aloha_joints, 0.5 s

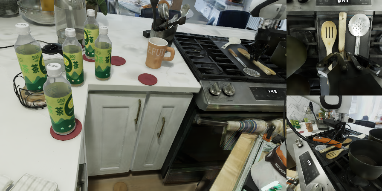R joints -36 30 -29 -90 10 106 -26, 306 -550 51, -17 13 -98, 66 75 -2, 23. Camera 210 625 461, 44 -64 -63, -74 -66 15
[-0.626, 0.521, -0.508, -1.574, 0.183, 1.844, -0.448, 0.26]

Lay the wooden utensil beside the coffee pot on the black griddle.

[-0.635, 0.536, -0.499, -1.564, 0.210, 1.861, -0.476, 0.00]
